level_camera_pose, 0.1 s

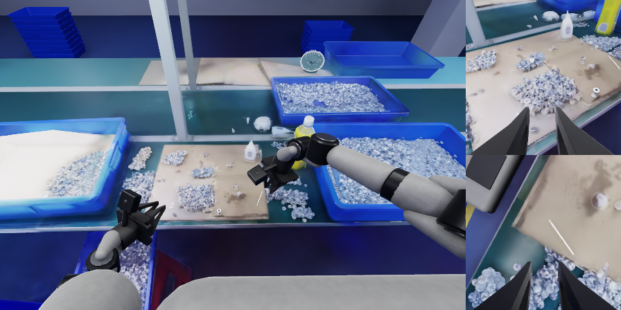R 120 587 436, -23 97 -10, -53 -4 85, 23. L -200 550 343, 47 29 84, 87 0 -49, 23. Base. Camera 690, 0 71 70, 100 -1 0
R530647359477597490447496585023 L450637336547529584587500451023 B500500500

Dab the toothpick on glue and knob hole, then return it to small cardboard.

R529649360483598491436496577024 L450637336546529584587500451024
